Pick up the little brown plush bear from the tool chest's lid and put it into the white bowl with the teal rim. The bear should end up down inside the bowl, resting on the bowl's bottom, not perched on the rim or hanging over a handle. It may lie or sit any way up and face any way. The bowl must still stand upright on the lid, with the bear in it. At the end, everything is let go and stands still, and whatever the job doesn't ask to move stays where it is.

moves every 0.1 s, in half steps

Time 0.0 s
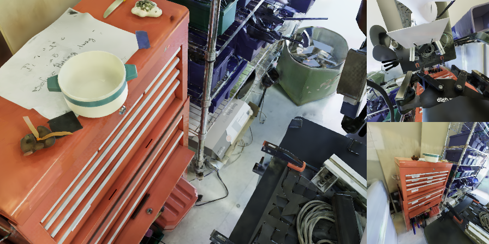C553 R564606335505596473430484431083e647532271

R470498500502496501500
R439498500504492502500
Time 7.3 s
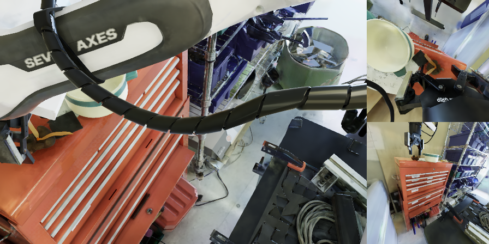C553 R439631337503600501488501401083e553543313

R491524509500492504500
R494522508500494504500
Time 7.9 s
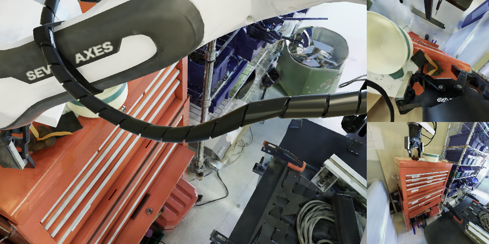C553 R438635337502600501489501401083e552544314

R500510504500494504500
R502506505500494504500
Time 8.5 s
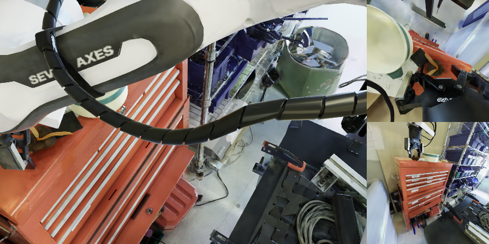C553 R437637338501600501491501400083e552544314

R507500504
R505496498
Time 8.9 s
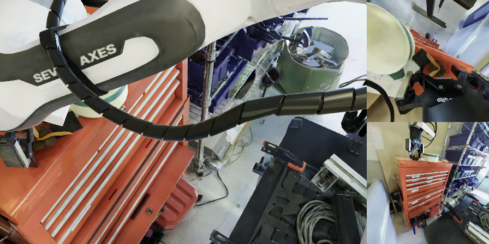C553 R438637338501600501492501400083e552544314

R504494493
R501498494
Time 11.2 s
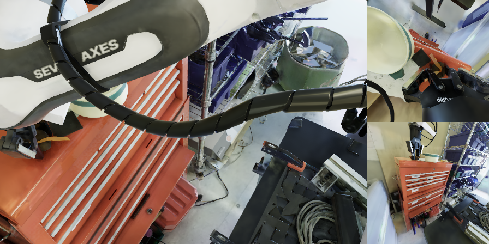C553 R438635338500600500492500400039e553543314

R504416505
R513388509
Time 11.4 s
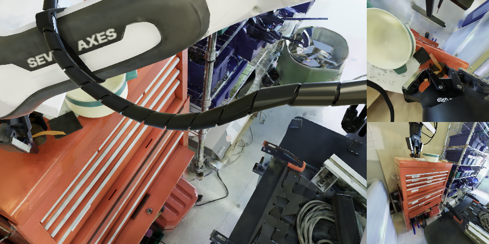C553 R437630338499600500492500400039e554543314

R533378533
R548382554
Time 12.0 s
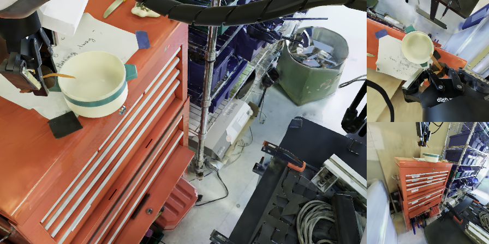C553 R445611354499600500492500400039e560538317

R564502560
R560504549
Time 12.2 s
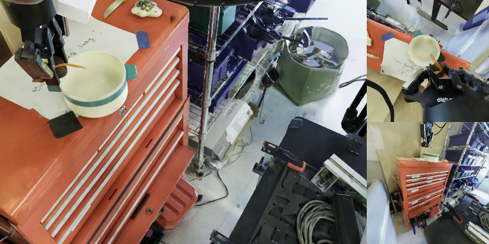C553 R448612359499600500492500400039e561537318

R554504539
R543502525
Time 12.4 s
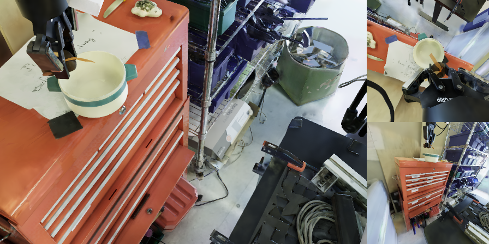C553 R451612362500600500492500400039e563537319

R538504518
R531508514
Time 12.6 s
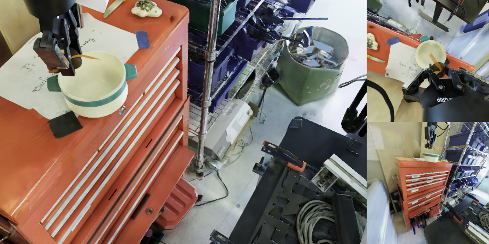C553 R453613364501600499492499400039e563536319

R529510513
R527510514
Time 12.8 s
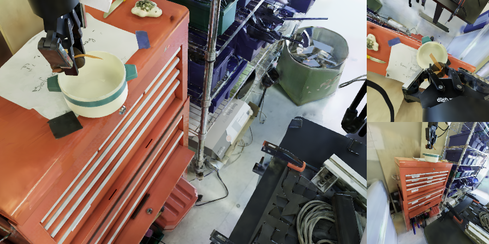C553 R454613365501600499492499400039e564536320

R527510514
R525508513
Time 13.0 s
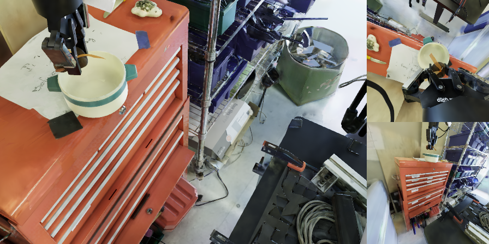C553 R454614366501600499492499400039e564536320

R525508513
R524506510
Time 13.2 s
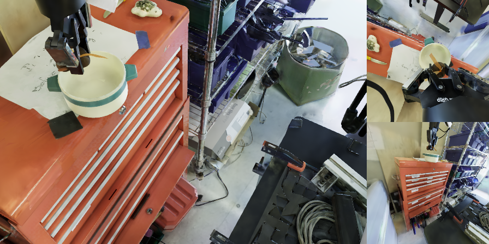C553 R455615367501600499492499400039e564536320

R522504505
R520500501
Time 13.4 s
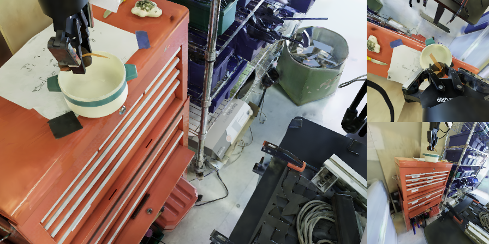C553 R456616368501600499492499400039e564536320

R516498499
R516498499
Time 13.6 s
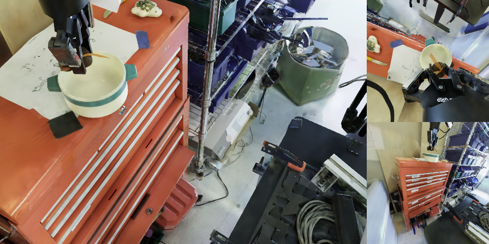C553 R456616368501600499492499400039e565536320

R516498499
R514498498
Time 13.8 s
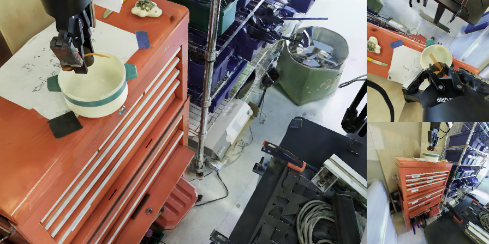C553 R457616368500600500492500400039e565535320

R511498497
R506498497
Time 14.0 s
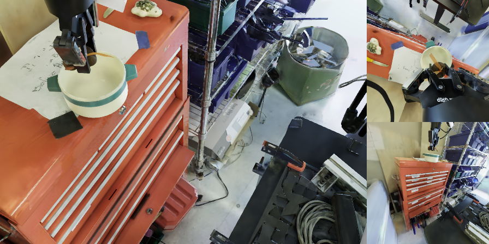C553 R458615368500600500492500400039e566534319

hold
hold
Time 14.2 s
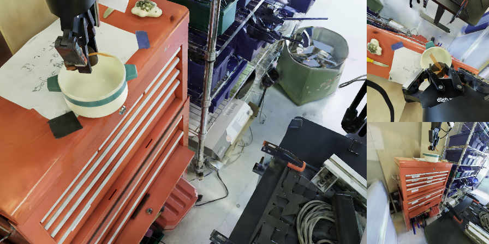C553 R458615368500600500492500400039e567534319

R496502500
R496502500
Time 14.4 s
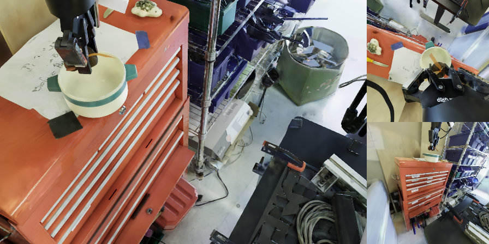C553 R458615368500600500492500400039e567534319

R495502502
R496502503
R496502503
R496502503
R495502502
R495502502
R495502502
R495502502
R495502502
R495500502
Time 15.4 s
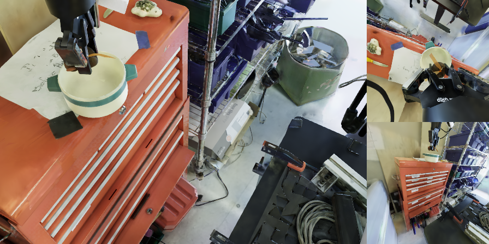C553 R458615368500600500492500400039e567534319

R496500500
R497498501
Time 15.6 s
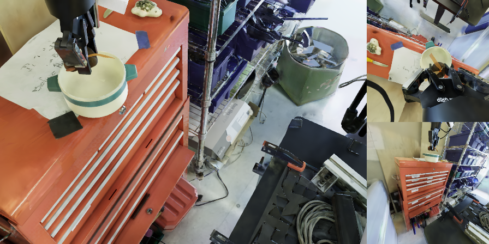C553 R458616368500600500492500400039e566534319

hold
hold
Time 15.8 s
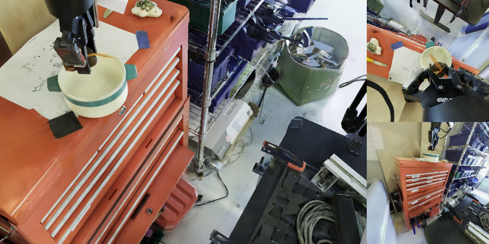C553 R458615368500600500492500400039e566534319

hold
hold
R499522497
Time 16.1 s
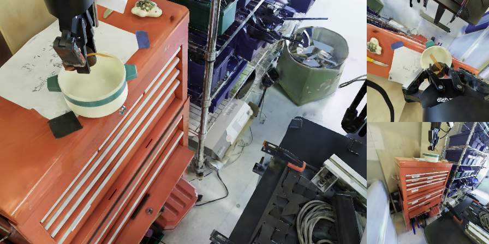C553 R457615368500600500492500400039e566534319

R498544495498502499490
R498542495
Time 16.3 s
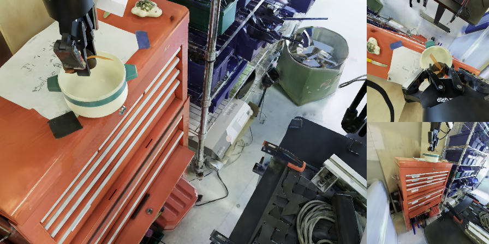C553 R457618368500600500492500400039e565535319

R500550496
R505546496
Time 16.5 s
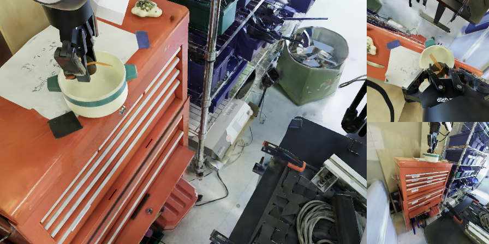C553 R456621368501600499492499400039e564536320

R507544495
R507538495
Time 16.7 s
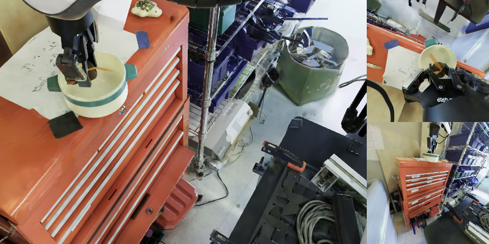C553 R456625368501600499492499400039e564536320

R509526496
R509522496
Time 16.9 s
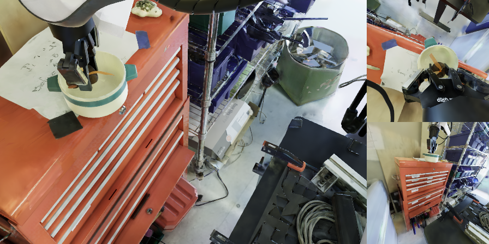C553 R456627368501600499492499400039e563537321

R509520496
R509520496
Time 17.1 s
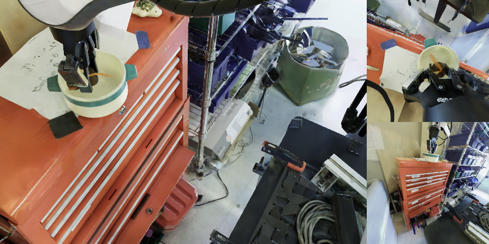C553 R456628368501600499492499400039e563537321

R509522496
R509524496
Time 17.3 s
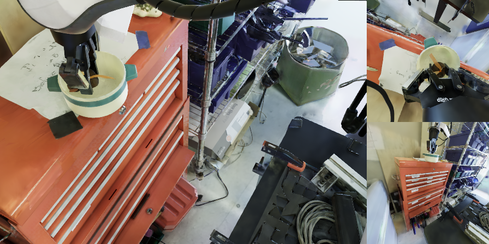C553 R456629368501600499492499400039e563537321

R511522497
R511516497
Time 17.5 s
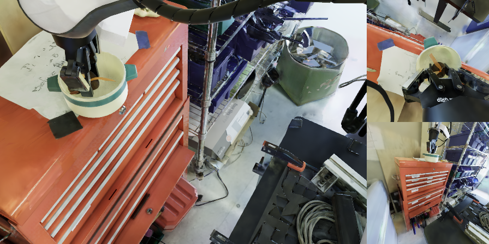C553 R456630368501600499492499400039e563537321

R511508497
R510504498
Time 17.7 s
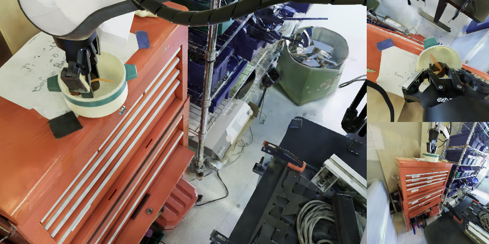C553 R456631368501600499492499400039e563537321

R510502498
R511502497
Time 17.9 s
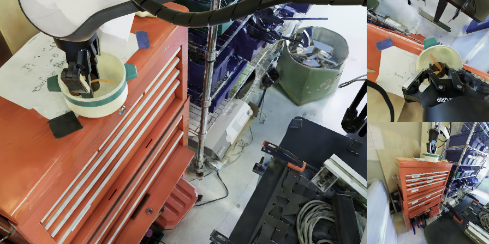C553 R456632368500600499492499400039e563537321

R511500497
R510496498
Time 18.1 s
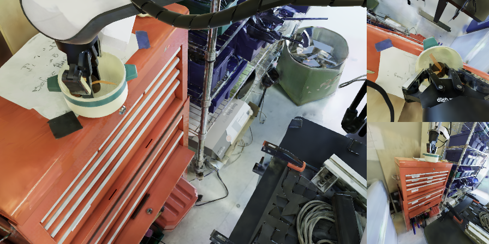C553 R456632367500600499492499400039e563537321

R508492497
R505492498
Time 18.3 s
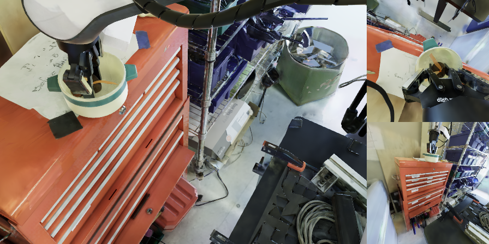C553 R457632367500600499491499400039e563537321

R503494499
hold
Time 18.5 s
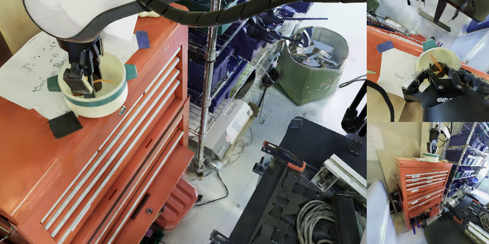C553 R457631367500600499491499400039e564536320

hold
hold
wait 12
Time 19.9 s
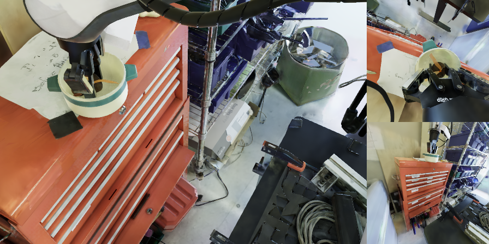C553 R457631367500600499491499400039e564536320

R499502502500500500514
R499502502500500500510
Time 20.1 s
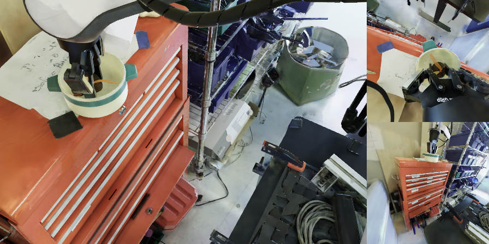C553 R457631367500600499491499400041e564536320

R499502502500500500510
R499502502500500500505
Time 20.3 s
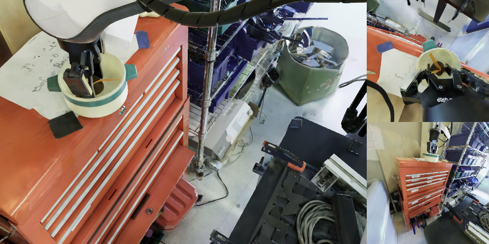C553 R457631367500600499491499400049e564536320

hold
hold
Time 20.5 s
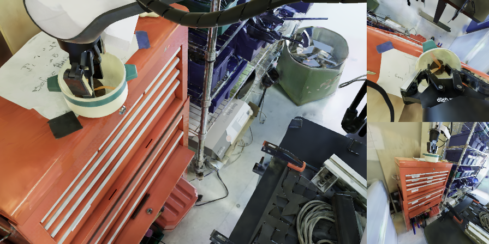C553 R458631367500600499491499400049e564536320

hold
hold
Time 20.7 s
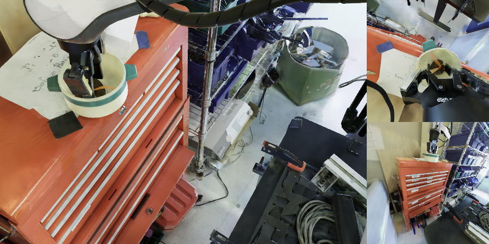C553 R457631367500600499491499400049e564536320

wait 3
R497478501
R499456502
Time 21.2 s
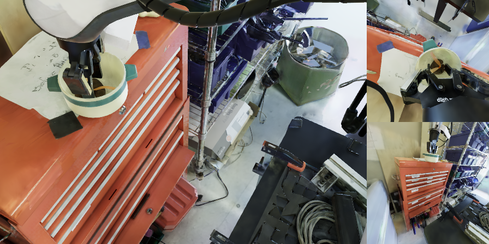C553 R457630367500600500491500400049e564536320

R500422500500500500512
R506396497499500497512
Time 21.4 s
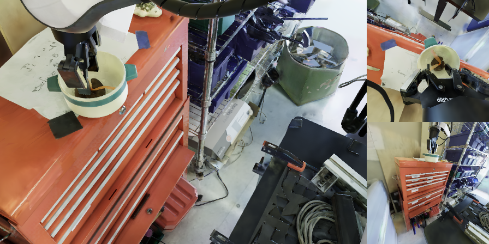C553 R456626368499600500491500400055e564536320

R513380493499500497533
R514376489499500497523
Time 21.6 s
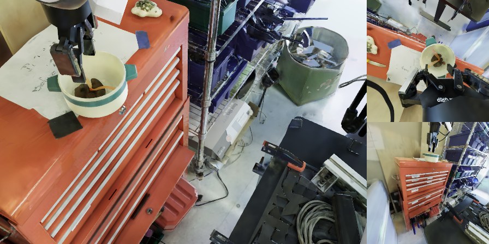C553 R455618369499600500491500400065e565535320

R515412488499500497522
R514450487497500496515
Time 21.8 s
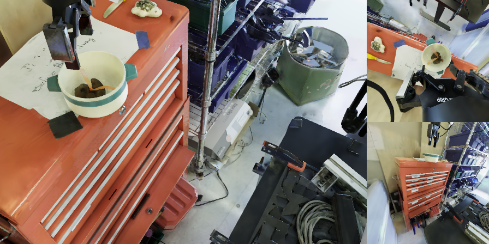C553 R456610369498600501490501400080e566534319

R512480486497500496506
R512496486
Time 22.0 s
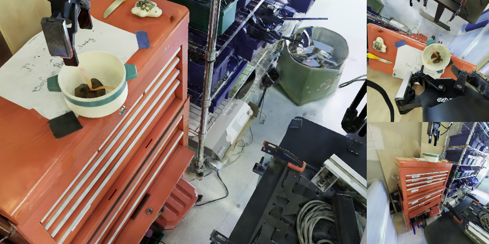C553 R456609369498600501490501400083e566534319

R512498486
R512498486
